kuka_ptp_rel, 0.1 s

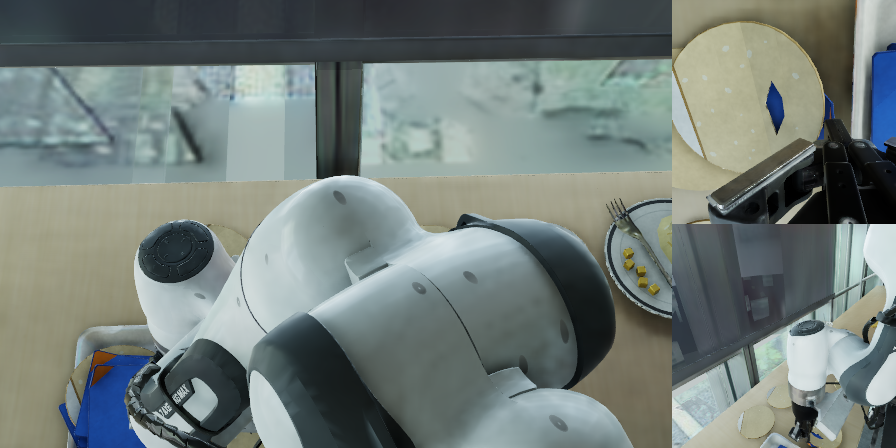R joints 25 48 7 -112 -19 160 49, 492 330 46, 2 1 -100, 2 100 1, 2. Camera -10 190 1211, 53 0 -85, -1 -100 0

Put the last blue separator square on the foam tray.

PTP_REL {A1 0.12, A2 0.00, A3 -0.08, A4 0.04, A5 0.08, A6 -0.05, A7 -0.07}
GRIP(0.0)
